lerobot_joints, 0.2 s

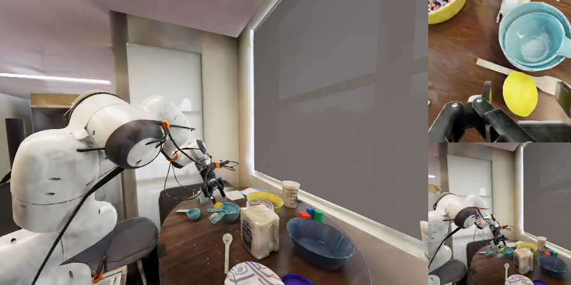R joints -55 31 92 -121 -63 99 -51, 529 132 65, 24 -47 -85, -91 -41 -4, 75. Camera 215 -456 400, 44 90 -6, 90 -44 -2
{"j1.pos": -55.4, "j2.pos": 31.1, "j3.pos": 91.7, "j4.pos": -121.2, "j5.pos": -63.1, "j6.pos": 98.6, "j7.pos": -50.8, "grip.pos": 85}

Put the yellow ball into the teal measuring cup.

{"j1.pos": -53.4, "j2.pos": 31.0, "j3.pos": 89.6, "j4.pos": -120.9, "j5.pos": -62.9, "j6.pos": 98.4, "j7.pos": -49.3, "grip.pos": 85}
